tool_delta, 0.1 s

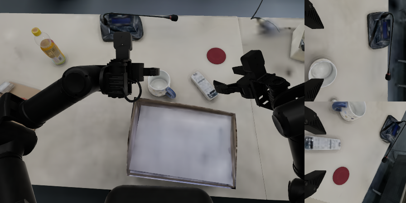R 251 701 347, -32 76 57, 83 -6 56, 85. L -74 670 360, 6 87 49, 100 -4 -6, 108. Camera 848, -3 94 34, 100 3 0

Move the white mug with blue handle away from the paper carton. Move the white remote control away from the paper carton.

R492493511503494498499 L497514513505493499500
